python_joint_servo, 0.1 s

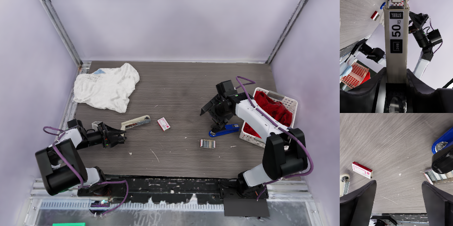R joints 17 86 61 -44 -5 63, 293 -162 109, 32 20 -93, -64 -68 -36, 68. L joints 26 76 28 -41 72 -36, 199 214 132, 42 -85 -30, 63 3 78, 25. Camera -166 -1 948, 50 2 -86, 1 -100 -1
right.servo_j([0.303, 1.501, 1.072, -0.768, -0.083, 1.099])
right.gripper.move(0.068)
left.servo_j([0.450, 1.324, 0.491, -0.717, 1.257, -0.625])
left.gripper.move(0.025)

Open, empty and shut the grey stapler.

right.servo_j([0.223, 1.579, 1.188, -1.061, 0.120, 1.345])
right.gripper.move(0.069)
left.servo_j([0.450, 1.324, 0.491, -0.717, 1.257, -0.623])
left.gripper.move(0.000)
